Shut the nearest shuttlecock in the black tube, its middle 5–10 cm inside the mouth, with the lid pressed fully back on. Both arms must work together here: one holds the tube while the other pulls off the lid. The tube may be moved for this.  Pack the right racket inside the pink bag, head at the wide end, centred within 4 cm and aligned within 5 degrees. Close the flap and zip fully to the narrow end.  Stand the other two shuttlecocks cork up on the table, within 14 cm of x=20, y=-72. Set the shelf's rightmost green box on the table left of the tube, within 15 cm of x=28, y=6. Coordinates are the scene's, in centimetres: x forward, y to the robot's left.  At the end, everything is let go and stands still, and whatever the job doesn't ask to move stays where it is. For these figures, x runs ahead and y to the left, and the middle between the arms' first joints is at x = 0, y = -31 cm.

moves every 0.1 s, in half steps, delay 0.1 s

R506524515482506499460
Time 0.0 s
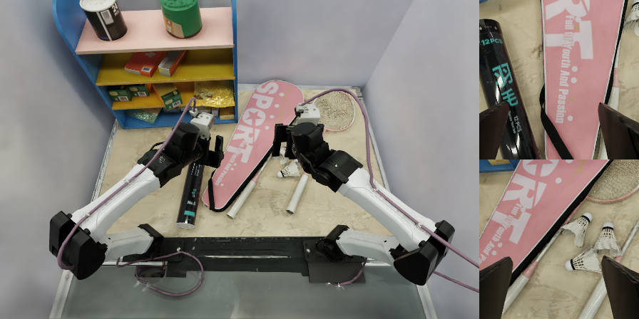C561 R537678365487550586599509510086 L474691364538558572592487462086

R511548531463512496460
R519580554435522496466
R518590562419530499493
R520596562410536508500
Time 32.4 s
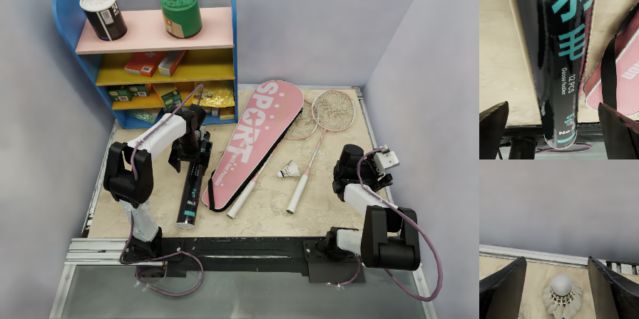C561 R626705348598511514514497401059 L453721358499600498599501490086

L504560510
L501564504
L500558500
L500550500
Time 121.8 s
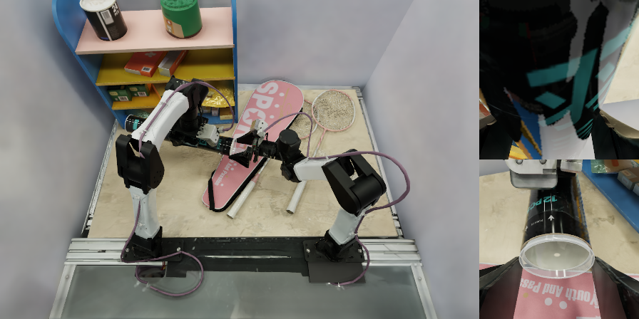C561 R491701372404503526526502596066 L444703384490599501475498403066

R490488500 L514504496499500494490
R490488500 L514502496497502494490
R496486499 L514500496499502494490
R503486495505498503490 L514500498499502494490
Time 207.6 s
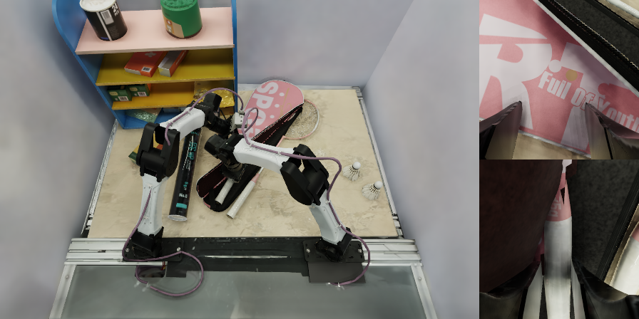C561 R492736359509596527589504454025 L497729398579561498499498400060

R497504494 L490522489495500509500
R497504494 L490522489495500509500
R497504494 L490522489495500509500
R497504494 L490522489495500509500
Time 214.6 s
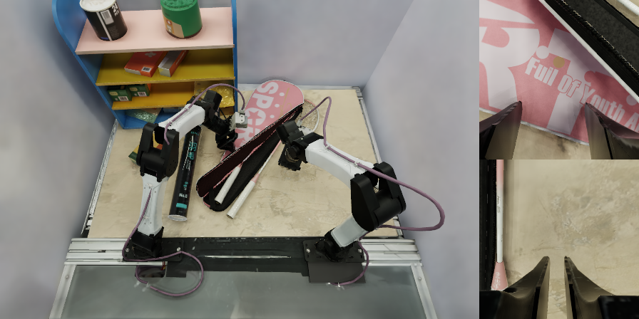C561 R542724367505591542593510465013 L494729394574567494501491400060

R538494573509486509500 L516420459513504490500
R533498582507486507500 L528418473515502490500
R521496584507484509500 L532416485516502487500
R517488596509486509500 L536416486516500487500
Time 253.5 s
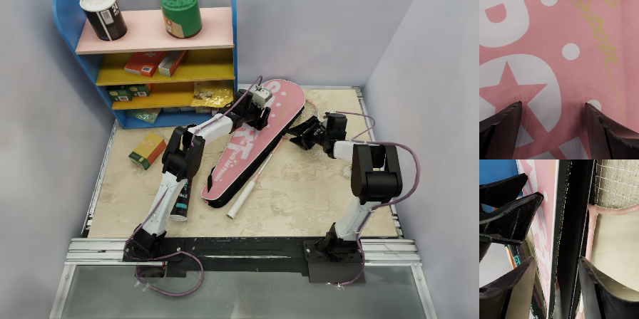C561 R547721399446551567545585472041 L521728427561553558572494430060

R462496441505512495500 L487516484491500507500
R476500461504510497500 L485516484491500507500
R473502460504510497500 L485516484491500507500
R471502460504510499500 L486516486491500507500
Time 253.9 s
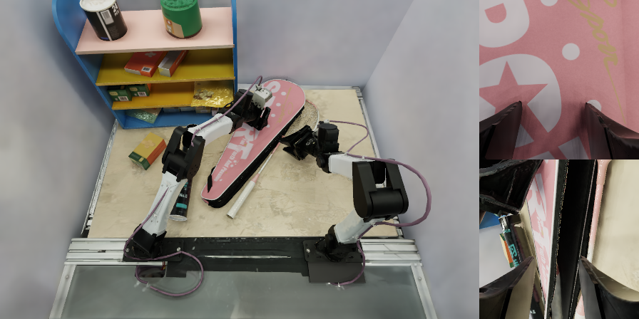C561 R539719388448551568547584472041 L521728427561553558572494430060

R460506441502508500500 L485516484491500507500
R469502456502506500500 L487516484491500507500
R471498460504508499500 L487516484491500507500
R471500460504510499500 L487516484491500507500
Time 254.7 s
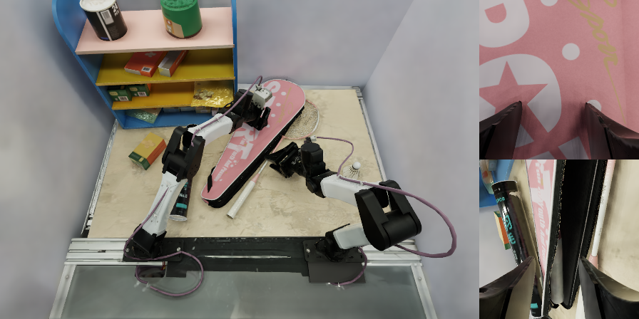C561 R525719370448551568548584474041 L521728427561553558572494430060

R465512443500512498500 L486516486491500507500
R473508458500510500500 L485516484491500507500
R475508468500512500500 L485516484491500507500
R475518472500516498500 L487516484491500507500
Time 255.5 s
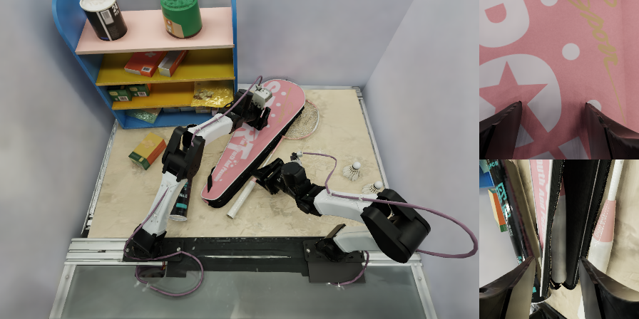C561 R511720354448550569548584475041 L521728427561553558572494430060

R485524494500512498500 L486516486491500507500
R492526499499512496500 L485516484491500507500
R494524503499512496500 L485516484491500507500
R494522503500510498500 L485516484491500507500
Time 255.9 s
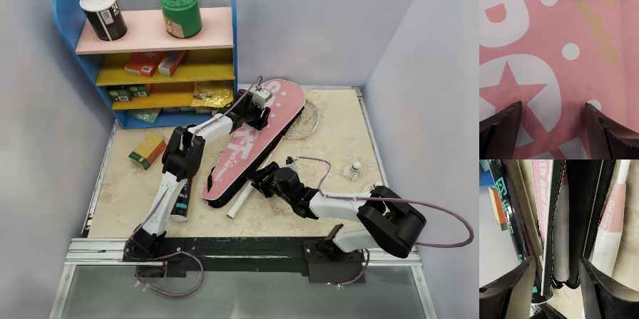C561 R507721351448550569547584474041 L521728427561553558572494430060

R492522503500510498500 L485516484491500507500
R492518503502508498500 L485516484491500507500
R490518502502508498500 L487516484491500507500
R492516503502508498500 L487516484491500507500
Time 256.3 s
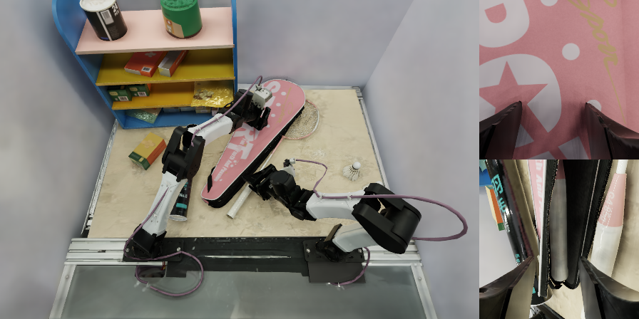C561 R505723350449551569547584474041 L521728427561553558572494430060

R497512507502508498500 L485516484491500507500
R502510512502508498500 L486516486491500507500
R504508514502508498500 L486516486491500507500
R504508512502508498500 L485516484491500507500
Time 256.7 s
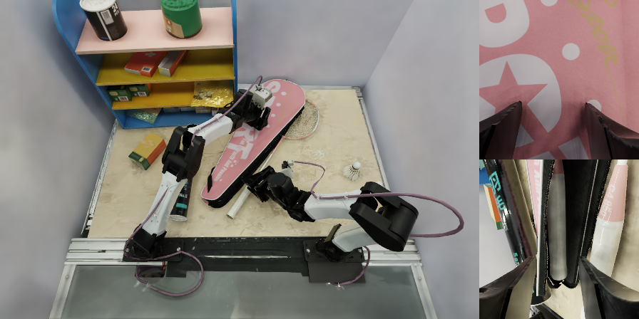C561 R504724349449551570547584474041 L521728427561553558572494430060

R502510512502508498500 L485516484491500507500
R502508510500506498500 L485516484491500507500
R499504508 L485516484491500507500
R499496506 L485516484491500507500
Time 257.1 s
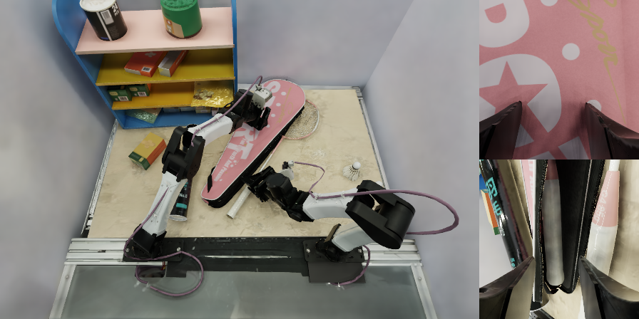C561 R505725350452551571548583472041 L521728427561553558572494430060

R497494505 L485516484491500507500
R497494505 L485516484491500507500
R497494505 L487516484491500507500
R498496502 L487516484491500507500
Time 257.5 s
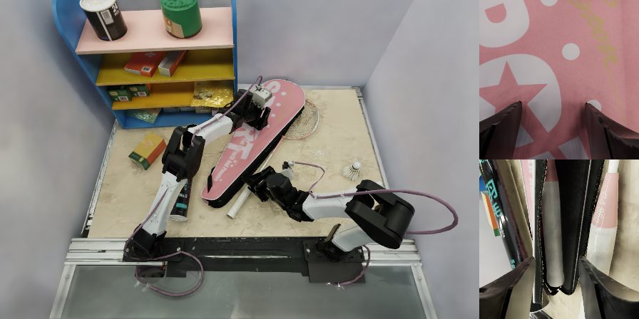C561 R505725350452551571548583472041 L521728427561553558572494430060

L485516484491500507500
L486516486491500507500
L486516486491500507500
R494504513 L487516484491500507500
R484506529 L487516484491500507500
R476506540 L486516486491500507500
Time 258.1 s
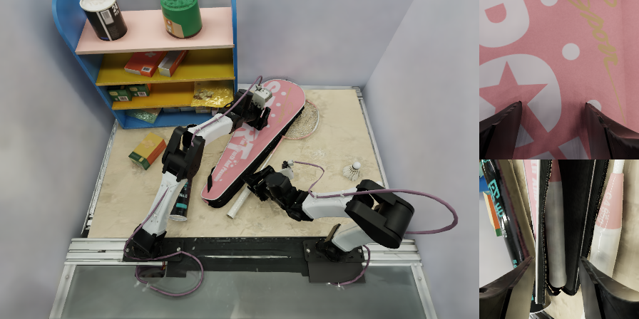C561 R504725352453551572548583472041 L521728427561553558572494430060

R471504545 L486516486491500507500
R469502537502494502500 L486516486491500507500
R467502532502492502500 L487516484491500507500
R467502523502492502500 L487516484491500507500
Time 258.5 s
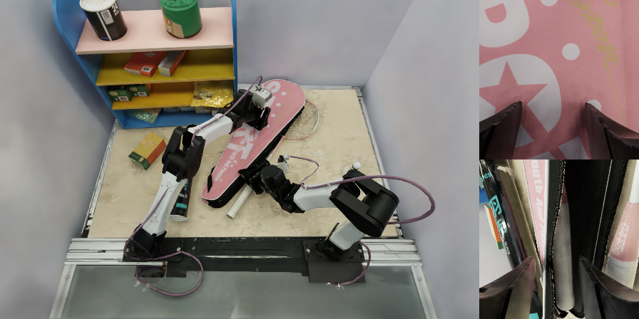C561 R501726359454552572546583470041 L521728427561553558572494430060

R467502519502492500500 L485516484491500507500
R466502517502492500500 L486516486491500507500
R468504515502492500500 L486516486491500507500
R471508509502492500500 L485516484491500507500
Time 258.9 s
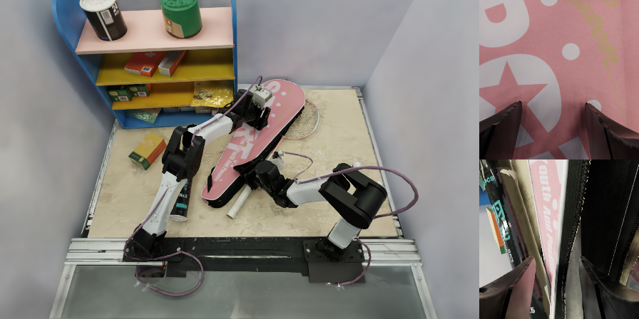C561 R496727363454551572546584470041 L521728427561553558572494430060

R476508504502492498500 L487516484491500507500
R478508499502492498500 L486516486491500507500
R480506499502494500500 L485516484491500507500
R477506498502494500500 L486516486491500507500
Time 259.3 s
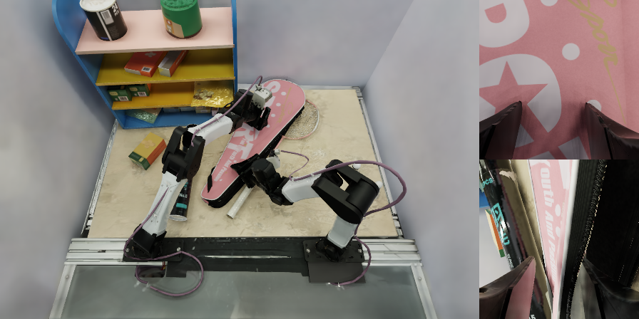C561 R494728365454551572546584470041 L521728427561553558572494430060

R477508496502494498500 L487516484491500507500
R475504494502494498500 L487516484491500507500
R473504494502494500500 L485516484491500507500
R479502493502494500500 L486516486491500507500
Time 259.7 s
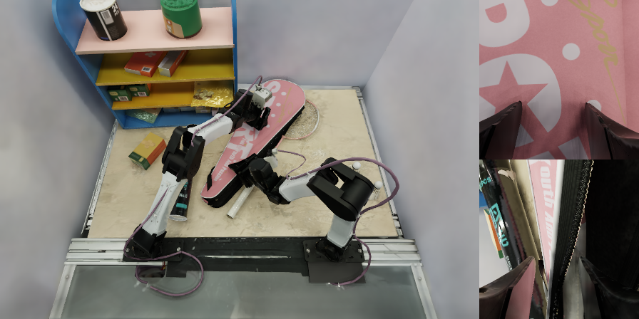C561 R492729366454551572546584470041 L521728427561553559572494430060

R485504492 L486516486491500507500
R491502491 L485516484491500507500
R491502491 L485516484491500507500
R491502491 L485518484491500507500
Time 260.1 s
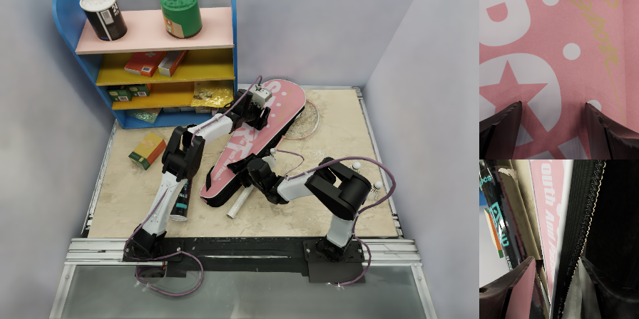C561 R491730366453551572546584471041 L521728427561553559572494430060

R491502491 L487516484491500507500
R491502491 L487516484491500507500
R493500493 L487516484491500507500
R495500497 L486516486491500507500
L486518486491500507500
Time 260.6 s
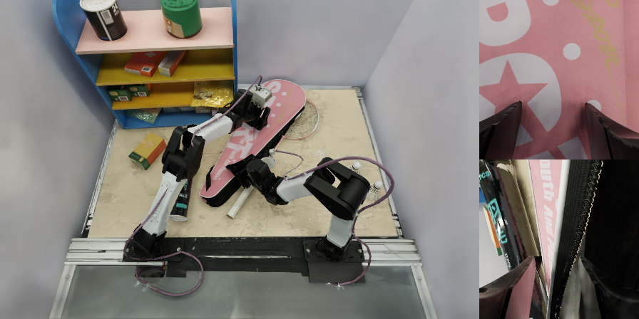C561 R490730365452551572547584471041 L521728427561553559572494431060

L486518486491500507500
L485516484491500507500
L486516486491500507500
L486516486491500507500
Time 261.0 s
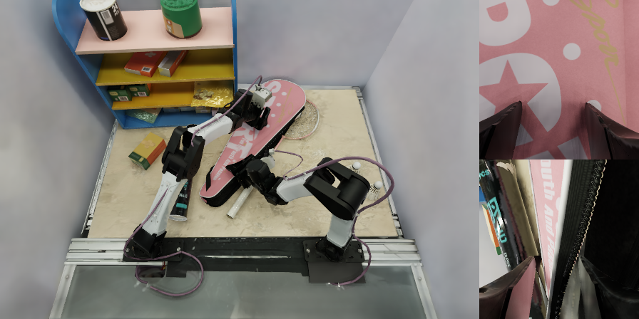C561 R490730365452551572547584472041 L521728427561553559572494431060

L487516484491500507500
R509496493 L487516484491500507500
R520492485 L487516484491500507500
R531490477 L486518486491500507500
R540488469 L486516486491500507500
R549484462 L486516486491500507500
R552482459 L487518484491500507500
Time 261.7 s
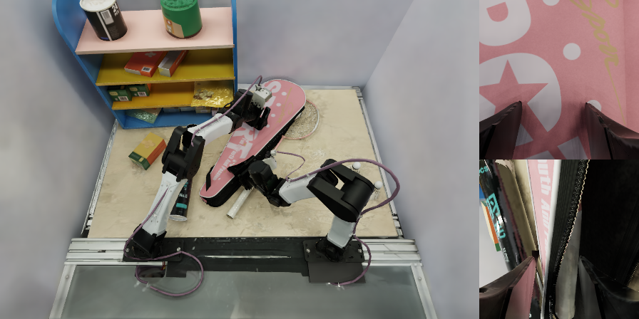C561 R492729363451551571547584472041 L521728427561553559572494431060

R554486455 L487516484491500507500
R552492455 L487516484491500507500
R548498458 L486516486491500507500
R541506465497502494500 L486516486491500507500
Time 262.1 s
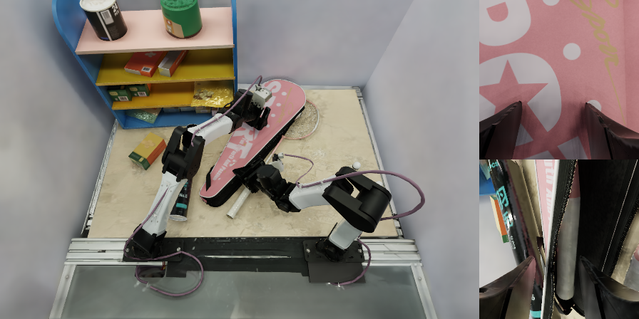C561 R497725358450548572545585475041 L521728427561553559572494431060

R540512469495504493500 L486516486491500507500
R538518472494504491500 L486516486491500507500
R540520471493504491500 L486516486491500507500
R542520473494506491500 L485516484491500507500
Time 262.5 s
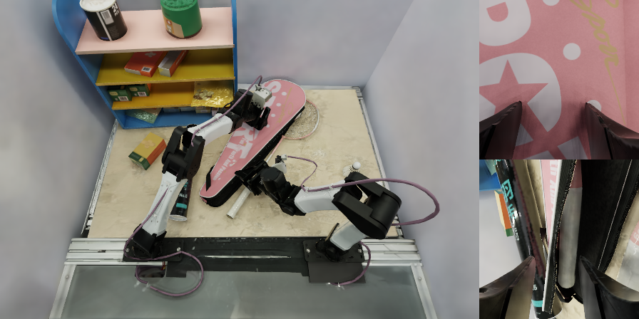C561 R499722355448547572545586476041 L521728427561553559572494431060

R542520473494506491500 L487516484491500507500
R542520473494506491500 L487518484491500507500
R541522477494506491500 L487518484491500507500
R538524484494508491500 L486516486491500507500
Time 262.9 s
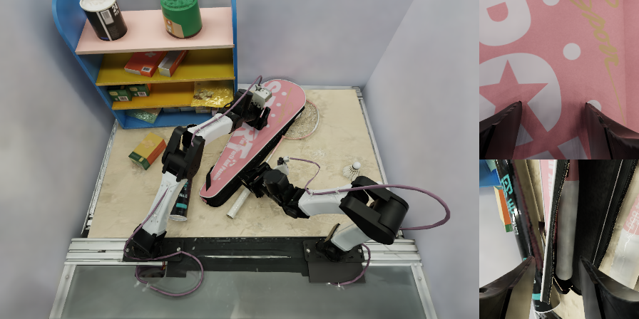C561 R500722353448547571545586476041 L521728427561553559572494431060

R535526488494508491500 L486516486491500507500
R531528489493508491500 L486516486491500507500
R531528489493508491500 L486516486491500507500
R531528489494508491500 L485516484491500507500
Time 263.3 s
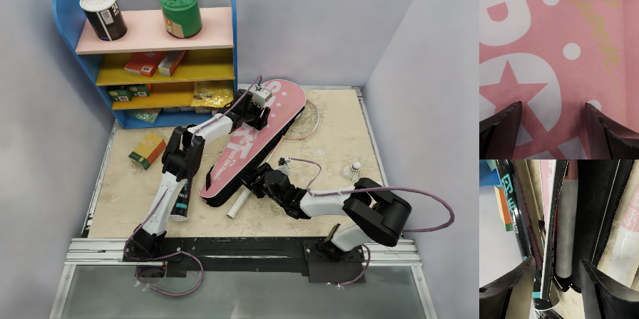C561 R501722352448548571545586476041 L521728427561553559572494431060

R527522492495506493500 L487516484491500507500
R517512495497506496500 L487518484491500507500
R508504501 L485518484491500507500
L486516486491500507500
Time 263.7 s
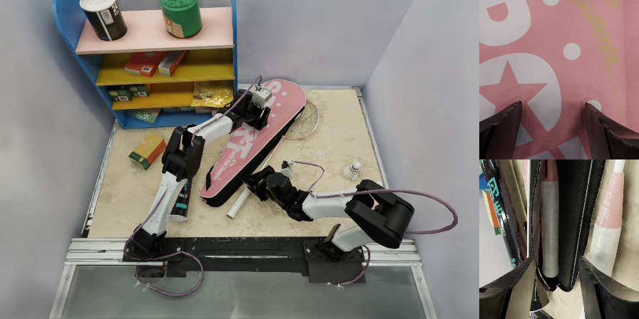C561 R505725351452551572548584473041 L521728427561553559572494431060

L486516486491500507500
L485516484491500507500
L485518484491500507500
L487516484491500507500
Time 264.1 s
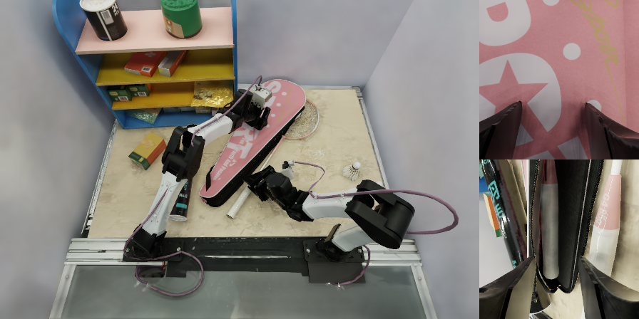C561 R505725351453551572547584472041 L521728427561553559572494431060

R481492505504498512510 L485518484491500507500
R461486510510496523510 L486518486491500507500
R446484517513496528508 L486518486491500507500
R436482520513494528500 L487516484491500507500
R433474525512494524500 L487518484491500507500
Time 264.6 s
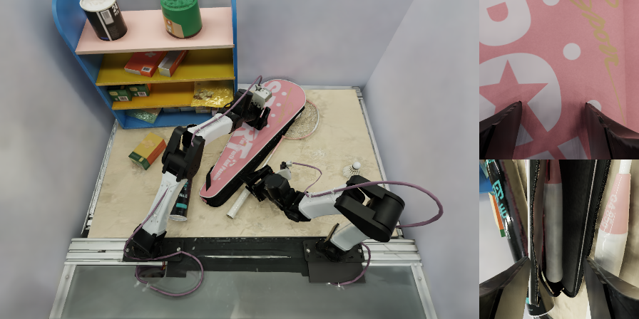C561 R502726352450547573544586474051 L521728427561553559572494431060

R430462531511496520500 L487516484491500507500
R423456537511496518500 L486516486491500507500
R421456537509496517500 L486516486491500507500
R426470534506498511500 L486516486491500507500
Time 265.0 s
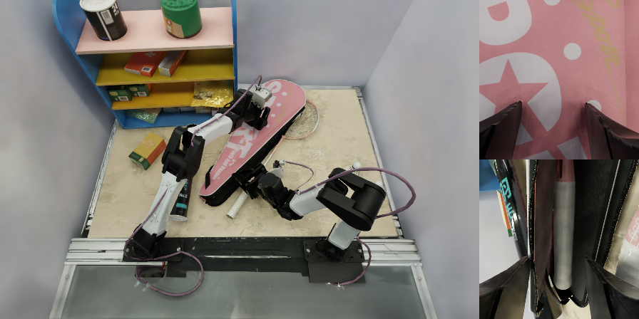C561 R495726355447542573539589477051 L521728427561553559572494431060

R432482533503498508500 L486518486491500507500
R444490527503498506500 L488516486491500507500
R455500523 L487518484491500507500
R470510517 L487516484491500507500
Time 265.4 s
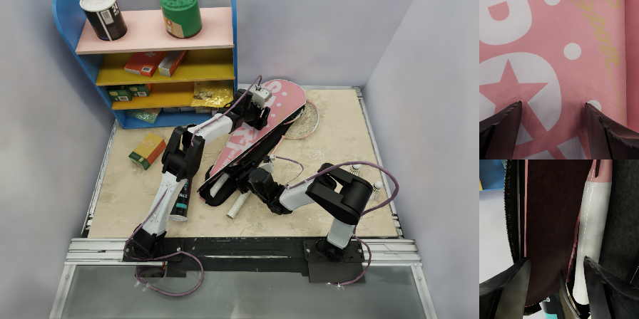C561 R486724359445540574536591478051 L521728427561553559572494431060

R474514512 L486518486491500507500
R478502512 L486518486491500507500
R476488512505500507500 L486516486491500507500
R477476508507500509500 L485516484491500507500
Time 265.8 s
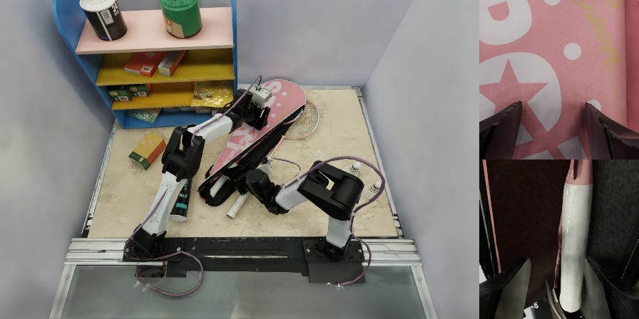C561 R486729359446543573539589476051 L521728427561553559572494431060

R478472503507500509500 L487518484491500507500
R480474501506500509500 L487518484491500507500
R484476499506500509500 L487518484491500507500
R487476496506500509500 L486518486491500507500
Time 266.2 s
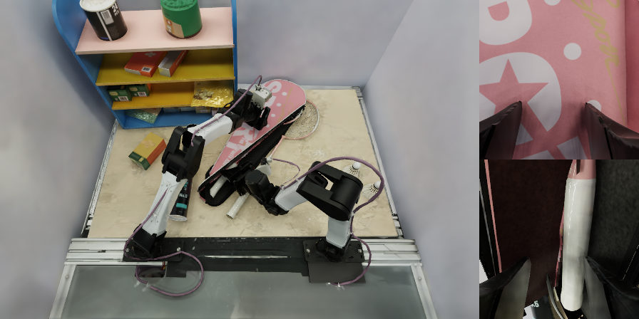C561 R485729358446542573538589477051 L521728427561553559572494431060

R489478494505500507500 L486518486491500507500
R493480491505500507500 L486518486491500507500
R496480490505500505500 L486518486491500507500
R496478490505500507500 L485518484491500507500
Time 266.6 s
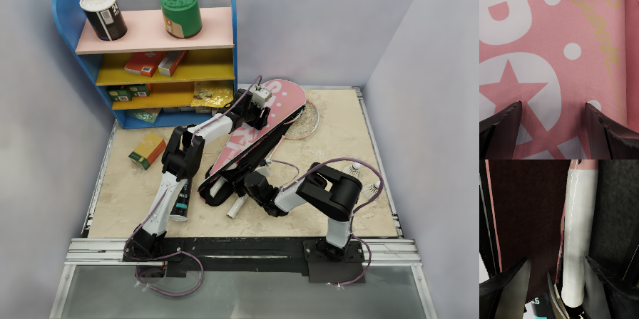C561 R484729356446542573539589477051 L521728427561553559572494431060

R496474490505500507500 L487516484491500507500
R495472495506500509500 L487518484491500507500
R494472499506500509500 L487516484491500507500
R492472503506500509500 L486518486491500507500
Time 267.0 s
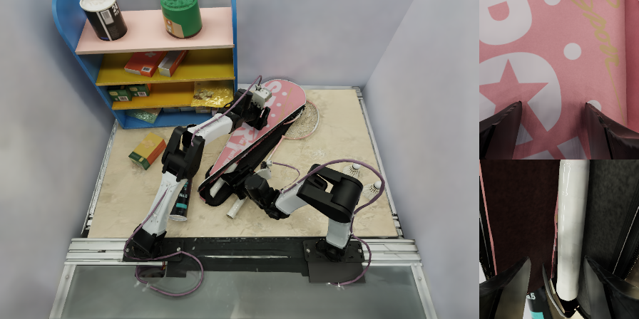C561 R485729355446542573539589477051 L521728427561553559572494431060

R493472505505500507500 L486518486491500507500
R492474503505500507500 L486516486491500507500
R492474503505500507500 L487516484491500507500
R492478503503500508500 L486516486491500507500
